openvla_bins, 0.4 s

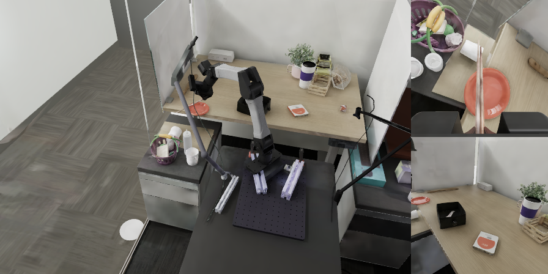R -2 -220 1789, -43 48 76, -15 -87 46, 9. Camera 1354, -1 -76 -66

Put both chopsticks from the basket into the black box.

160 115 115 133 144 145 0
